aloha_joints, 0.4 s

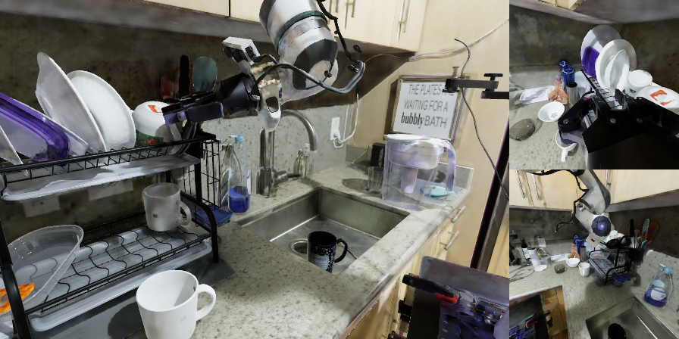R joints -1 0 5 -127 108 135 43, 652 172 396, 64 72 -26, 77 -63 12, 43. Camera 221 576 470, 49 -82 -30, -86 -52 2
[-0.013, -0.001, 0.094, -2.217, 1.877, 2.362, 0.747, 0.48]

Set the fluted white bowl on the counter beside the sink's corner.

[0.004, 0.058, 0.110, -2.139, 1.886, 2.400, 0.764, 0.40]
